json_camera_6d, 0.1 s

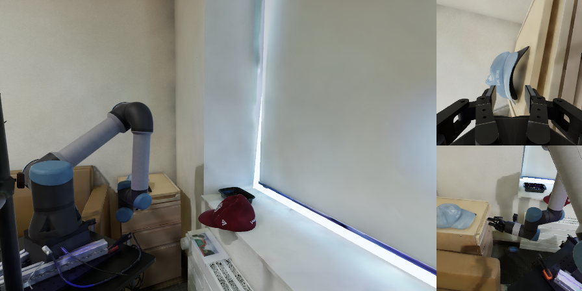R -510 308 1344, -17 -12 98, 20 97 15, 40. Camera 530, 2 -99 -13
{"arm": {"position": [-0.510, 0.308, 1.344], "rotation": [0.965, -0.220, 0.141, 0.199, 0.969, 0.149], "gripper": 0.040}}

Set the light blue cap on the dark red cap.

{"arm": {"position": [-0.528, 0.290, 1.349], "rotation": [0.971, -0.183, 0.151, 0.187, 0.982, -0.010], "gripper": 0.040}}
